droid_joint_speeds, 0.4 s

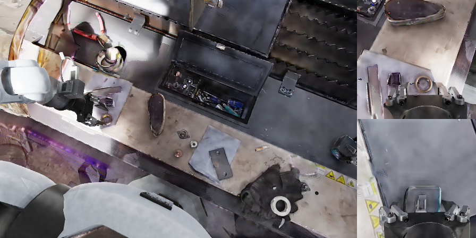R joints -117 -37 48 70 50 -5 -63, 489 -495 5, 4 13 -99, 95 -31 0, 85. L joints 62 39 6 -132 -63 11 24, 259 299 20, 13 -30 -95, -92 -40 0, 51. Camera 144 -30 773, 27 12 -96, 40 -91 0

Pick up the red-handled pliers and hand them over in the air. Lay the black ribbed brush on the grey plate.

[0.34, 0.01, -0.06, 0.16, -0.12, -0.02, -0.18, 0.05, -0.03, 0.16, -0.30, 0.16, -0.06, 0.05, 0.36, 0.43]
